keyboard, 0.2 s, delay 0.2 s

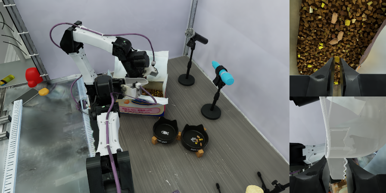R -151 553 626, 11 26 96, 13 95 -28, 26. L -56 691 724, 30 95 7, 22 1 -97, 7. Camera 843, 0 72 70, 100 0 0

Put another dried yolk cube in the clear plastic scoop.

R> d1 x26 L> x7
